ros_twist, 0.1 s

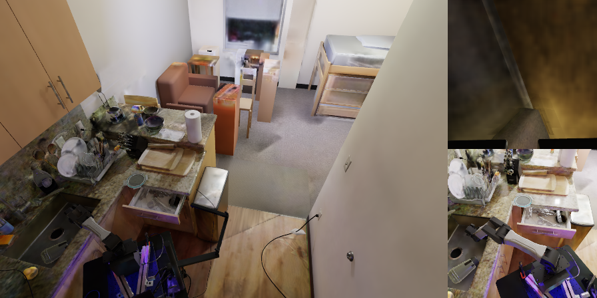R 517 204 -124, 67 -37 -64, 33 -63 70, 0. Camera -786 -352 1499, 67 -29 -68, -40 -92 0

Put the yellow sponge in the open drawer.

twist: {linear: {x: 0.000, y: 0.000, z: 0.000}, angular: {x: 0.00, y: 0.00, z: 0.00}}
gripper: {position: 0.000}
